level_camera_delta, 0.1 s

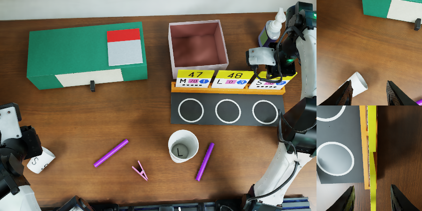R 365 744 399, 1 100 3, 3 -3 100, 35. L -331 656 172, -20 78 59, 95 0 32, 35. Camera 897, 1 93 36, 100 -1 0

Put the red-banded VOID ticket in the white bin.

R500486499504500499501 L501498499501500501501
